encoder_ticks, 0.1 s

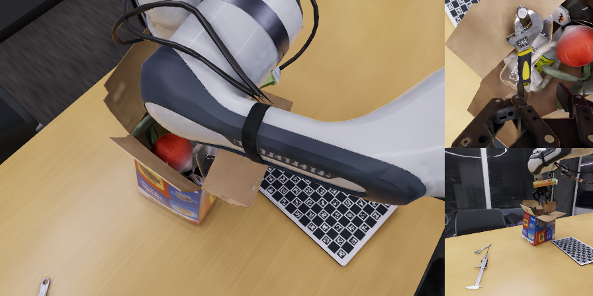R joints 2 29 -2 -69 -13 105 30, 739 -54 298, 12 -23 -97, 48 86 -15, 49. Camera 447 253 815, 33 -40 -86, -78 -63 0
2065,2380,2028,1267,1898,3243,2391,49

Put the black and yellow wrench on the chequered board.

2059,2373,2026,1238,1899,3267,2388,48
